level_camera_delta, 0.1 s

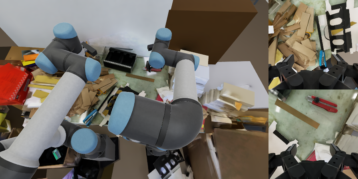R 149 759 563, 1 100 2, 96 -1 29, 76. L -256 650 444, 2 100 -1, 77 -2 -64, 85. Camera 962, 1 88 47, 100 -1 0

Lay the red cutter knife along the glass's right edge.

R501555551499447500493 L500500500
